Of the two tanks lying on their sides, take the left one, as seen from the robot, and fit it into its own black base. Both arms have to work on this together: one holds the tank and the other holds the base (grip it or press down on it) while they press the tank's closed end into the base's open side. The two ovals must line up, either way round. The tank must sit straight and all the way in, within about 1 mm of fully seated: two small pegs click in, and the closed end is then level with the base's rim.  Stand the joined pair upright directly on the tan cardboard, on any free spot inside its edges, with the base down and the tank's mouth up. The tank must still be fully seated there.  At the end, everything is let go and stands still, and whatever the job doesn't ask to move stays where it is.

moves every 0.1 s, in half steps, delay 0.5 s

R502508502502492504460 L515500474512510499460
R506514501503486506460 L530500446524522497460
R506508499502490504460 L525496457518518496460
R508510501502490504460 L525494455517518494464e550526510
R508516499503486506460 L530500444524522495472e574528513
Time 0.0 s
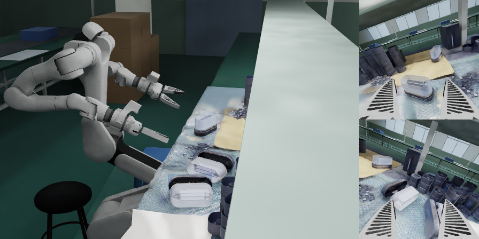C519 R486655632591539489503466406119e329617673 L503653764593536491480531407119e369591830

R508512499502490504481 L525496459518516496492
R508510499502490504500 L525494453518518496500
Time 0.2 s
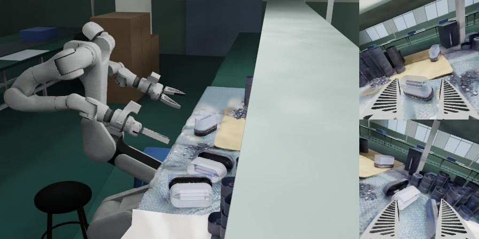C519 R486657632591541494509468406075e330619672 L506654759592537488474537411076e373592831

R508516499503486506500 L527500440522522495500
R508512499502490504500 L525496455518518496500
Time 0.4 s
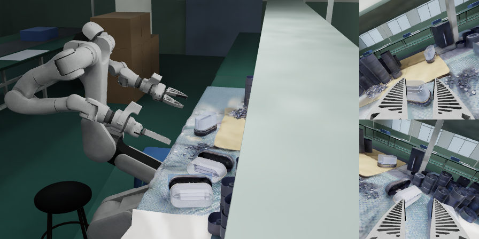C519 R487657632591542498512469406044e331622669 L507654755592536485469542415048e380595833

R510510499502490504500 L529494456517518494500
R510516499503486506500 L529502442524522495500
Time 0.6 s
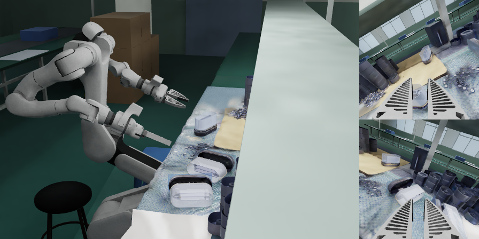C519 R488659632590544502517469406026e333626667 L510654751591536481464549420038e386597834

R510512497502490504500 L525496457519516494500e590496495
R512510499502488504500 L535482458519516490500
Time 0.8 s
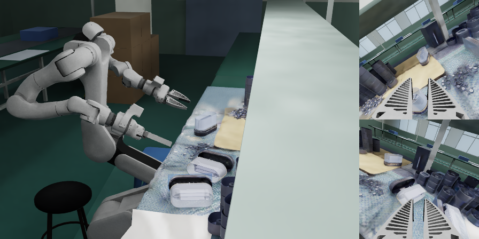C519 R488660632589546506522471407026e335629664 L512655745590537477459554427038e393598835

R512516499503486506500 L531498442523522493500
R510512497502490504500 L537478459519516490500
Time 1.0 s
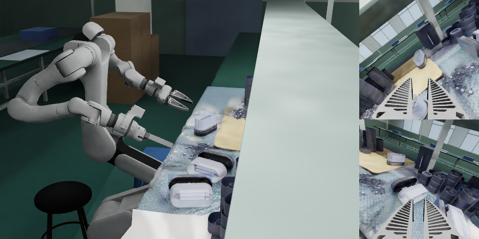C519 R489661633588547510525472407026e337632660 L514655741589538474456558432038e402598835

R510510497502490504500 L545468456519518488500e562532481
R512516497503486506500 L537488439523522491500e573548471
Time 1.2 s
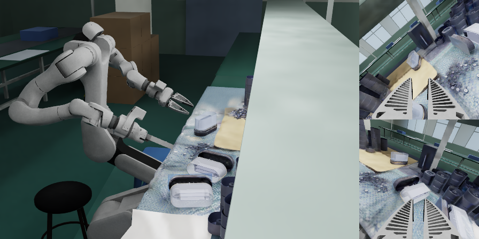C519 R490663632587548514530473408026e340635657 L516656736588539471452564440038e411598835

R510512497502490504500 L535480456515514492500
R512510497502488504500 L545468452517516488500
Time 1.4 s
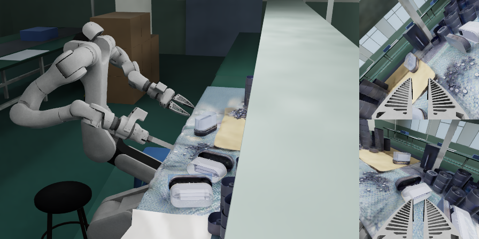C519 R491664632585550519535475410026e342637653 L515660730585542468447567448038e419598834

R512514499503486506500 L535490437521522491500
R511510495500490504500 L539476457515516490500
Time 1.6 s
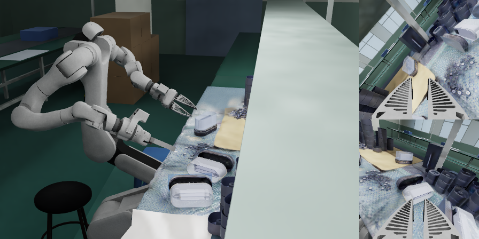C519 R491665633584550522538476411026e345639649 L518660726584543465445571456038e427601832

R510510497502490504500 L541472457517514490500
R510514497503486506500 L529498442523520493500
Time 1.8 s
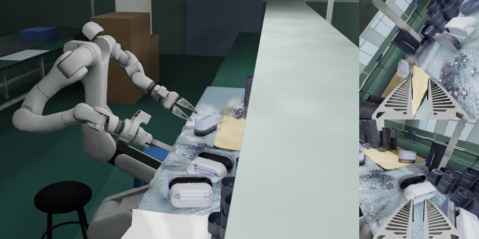C519 R492667632582552526542478412026e347641645 L521660721582544463444574464038e433605829

R511510495502488504500 L535480456515516492500
R514508496502488504500 L543474455515516490500
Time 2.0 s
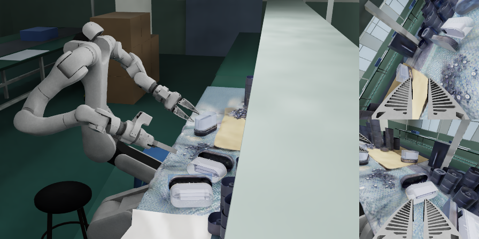C519 R493669633579553531547480414026e350642642 L521663714579547460441577475038e439606827

R512512499502486504500 L529500440521522493500
R510506497500490502500e517492454 L531486454515516492500
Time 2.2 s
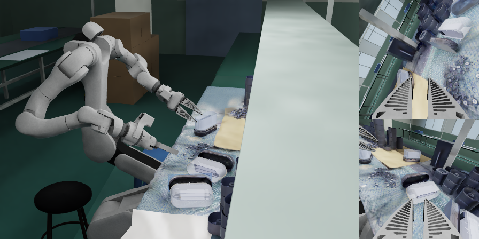C519 R494670633577554534550481415026e353643638 L523663711577548459441579482038e447607823

R510506499502488504500e518486446 L535480454515516490500
R510516499503484506500 L525504441523522493500
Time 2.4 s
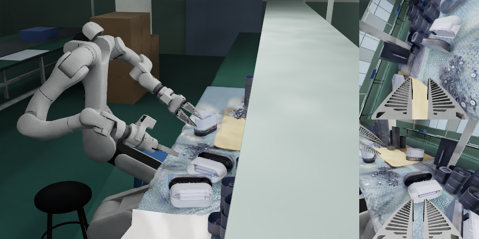C519 R495672632574555538554483418026e356644634 L526662705576549457442581491038e455606819

R510510499500488504500 L525492453515516492500
R511508505500488504500 L528484448515518492500
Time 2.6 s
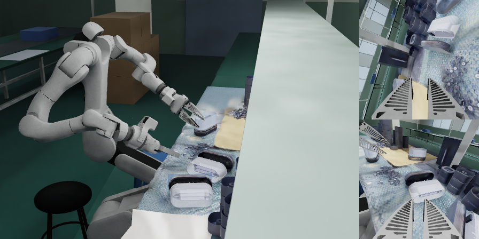C519 R496673632572556542558485420026e358644630 L526666700572553455441581502038e461604815

R509514507503484506500e528482446 L521508439524524495500
R513516505505482505500e533476436 L528502428525528491500e553454433
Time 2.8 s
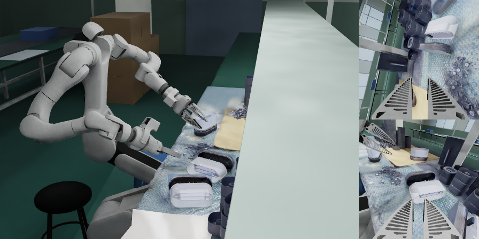C519 R496674632569556545561487422026e361643625 L528665697571554454443582509038e467600811

R510518501503482506500 L528500428525528491500e543458435
R508510499500488504500 L513504456516516496500
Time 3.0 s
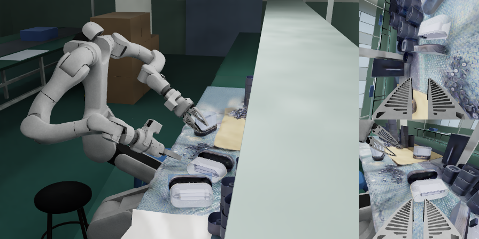C519 R497675631567557548565488425026e363643621 L531665691569555454446582518038e473597806

R508504501500490502500 L513500460514514496500
R505506507502488504500e521474457 L510512463518516496500
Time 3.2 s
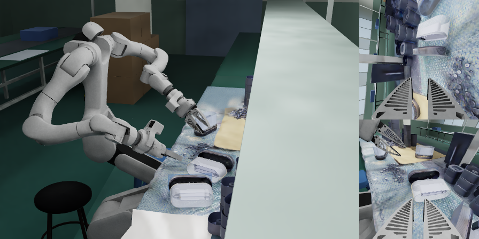C519 R498676633563558552569491428026e366641617 L531669687565560453448580529038e477593801

R507508505502488504500e521468453 L513506458518518496500
R504508498498492502500 L509500471510512497500
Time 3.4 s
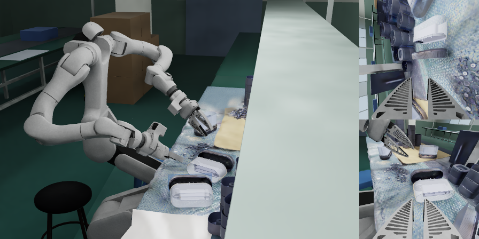C519 R499679633558559557573493432026e369640612 L534670680562562453453578541038e481589795

R502506500500494502500 L508502479508510497500
R502504504502494502500 L504508483510510499500
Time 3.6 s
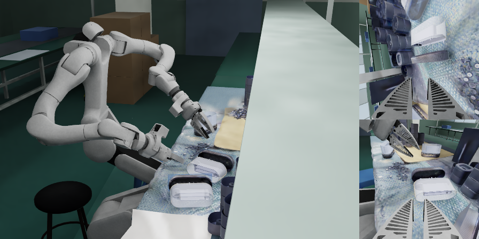C519 R499679632556559558575494434026e372638609 L535670677561564453455577546038e484586791

R502502504502494502500e511474471 L506504481510508499500
R502500504e506470469 L504502483508508499500
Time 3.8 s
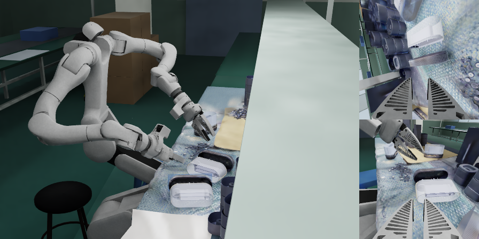C519 R500680633552559561578496437026e373636606 L536672673559566453460574554038e486584787

R498508500498496502500 L502504486506506499500
R496508502500496502500 L503506490506506499500
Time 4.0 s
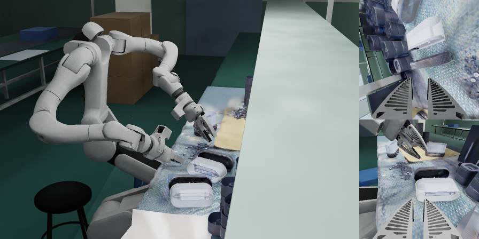C519 R500681633551560562579497439026e375635604 L536672671558567453462573557038e487582785

R500504504502496502500 L501506490506506499500
R502502504502496502500e510480479 L501504490506506499500
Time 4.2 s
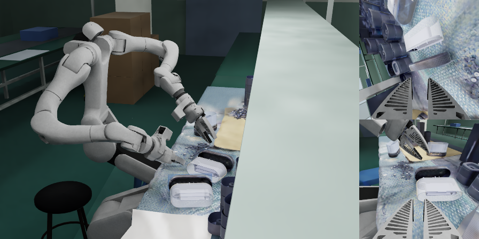C519 R501680634550559564580498440026e376633602 L537673670557568454464571560038e487581783

R502500504e507474477 L501504492
R500504498 L502502496
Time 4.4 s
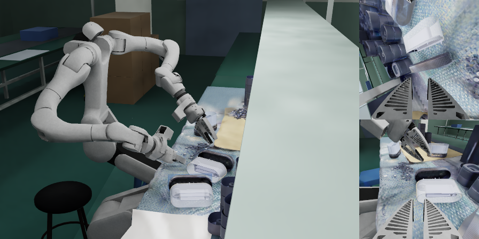C519 R500681633548560564581498441026e376631600 L537673668556569454465570563038e488579781

R496506502
R498502502
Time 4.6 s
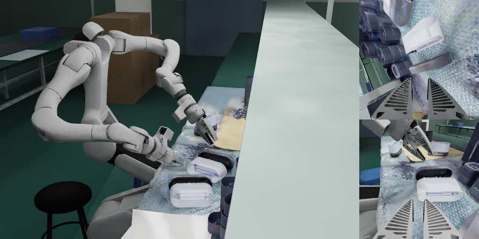C519 R500682634547560565581499442026e377630599 L538674667555570454467569565038e488579780

R498502502
hold
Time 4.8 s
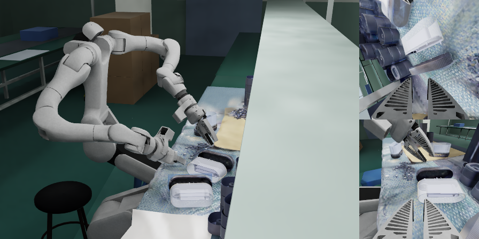C519 R501681634547559566582499443026e378629597 L538674667555570454468568566038e489578779

hold
hold
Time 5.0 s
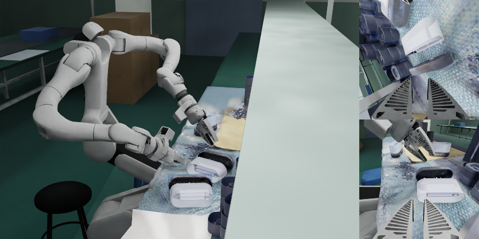C519 R501682634547560566582499443026e378628597 L538674666555570455468568566038e489578779

hold
R500502502 L500502498
R500504502 L502504498
R500508504 L502510498
R502512504e505490491 L504512496
R507516505500498500500e507490491 L503518492
R505520505 L505520489
R509518507 L507524489
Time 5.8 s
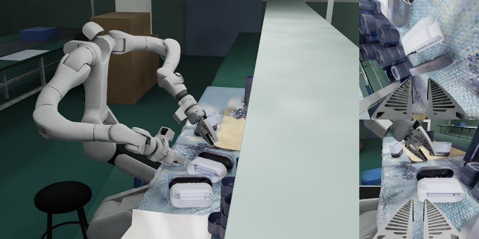C519 R501682634546559566582500443026e378628597 L538674666555570455468568566038e489578778

R511520509 L509526489
R514526512 L509530487
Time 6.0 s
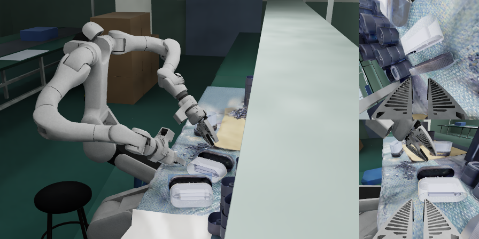C519 R501683635546559566582500443026e378627596 L539675666555570455468567566038e489579778

R516526514 L507532487
R520522518 L503532488
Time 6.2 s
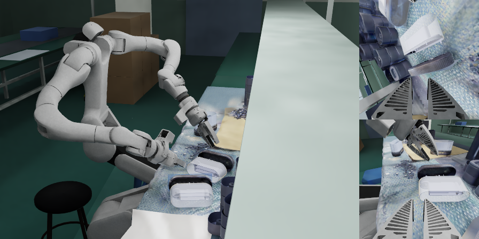C519 R501686636545559567583501444026e378627596 L539677665555570455468568566038e489580777

R525520521 L501534490
R525512521 L499520494
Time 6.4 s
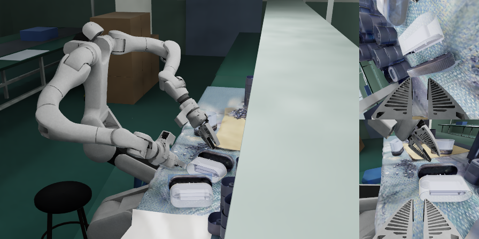C519 R501688637545559567583501444026e379628596 L540679665555570455468568566038e489581776

R524506517 L498508496
R520506516 L496508500
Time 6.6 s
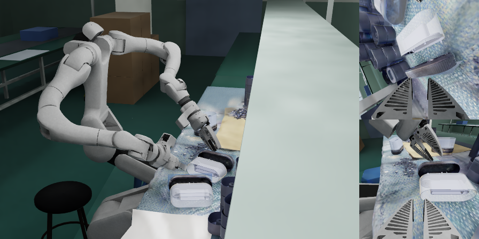C519 R502692639545560567583501444026e380629597 L541682664555570455468567566038e489583774

R513502509 L496506500
R511500507 L496506500
